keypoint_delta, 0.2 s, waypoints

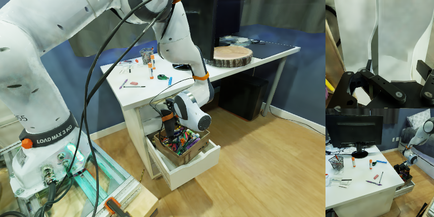R -25 539 765, -45 35 82, -16 -94 31, 88. Camera 432, -5 57 82, 100 9 0

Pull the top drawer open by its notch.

R501502500501497502502497500
